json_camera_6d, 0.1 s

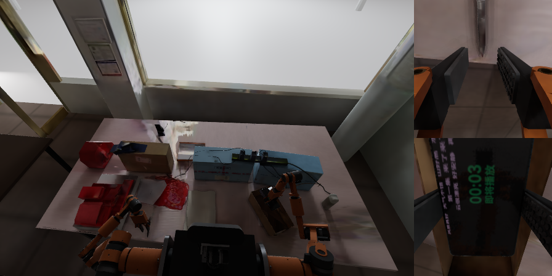R 436 437 1275, 0 65 76, 92 -29 25, 69. L -419 622 1256, 9 82 56, 100 -8 -4, 32. Camera 1419, -1 -66 -75
{"right": {"position": [0.436, 0.437, 1.275], "rotation": [-0.384, -0.697, 0.605, 0.923, -0.291, 0.250], "gripper": 0.069}, "left": {"position": [-0.419, 0.622, 1.256], "rotation": [-0.015, -0.563, 0.826, 0.996, -0.082, -0.038], "gripper": 0.032}}

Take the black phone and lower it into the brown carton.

{"right": {"position": [0.440, 0.457, 1.298], "rotation": [-0.376, -0.695, 0.612, 0.927, -0.283, 0.248], "gripper": 0.050}, "left": {"position": [-0.419, 0.631, 1.267], "rotation": [-0.017, -0.562, 0.827, 0.996, -0.082, -0.035], "gripper": 0.034}}
